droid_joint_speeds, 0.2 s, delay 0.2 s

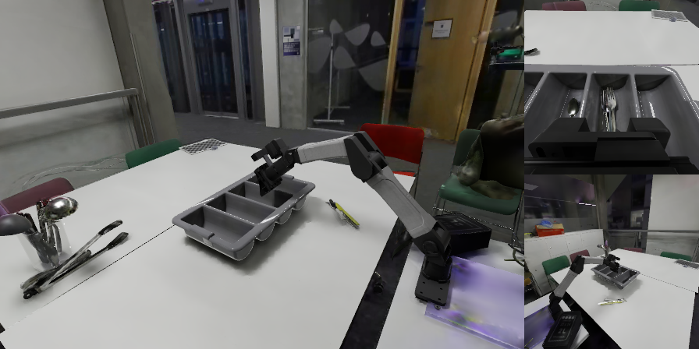R joints -7 139 119 -22 -5 -5, 620 -65 107, 75 0 -66, 0 -100 0, 21. Camera 14 753 646, 55 -73 -41, -81 -58 -5

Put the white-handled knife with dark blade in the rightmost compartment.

[-0.09, -0.49, -0.55, 0.07, 0.14, 0.14, 0.72]
